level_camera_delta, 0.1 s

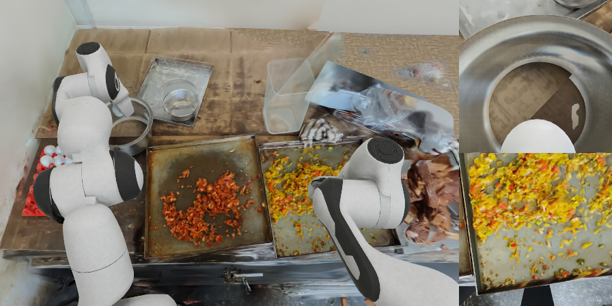R 299 844 316, -1 100 1, 100 1 -4, 78. L -423 965 725, -1 100 0, 71 1 -70, 41. Camera 1164, -1 88 48, 100 1 0

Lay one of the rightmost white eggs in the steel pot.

R500500500500500500501 L509567532500499500499
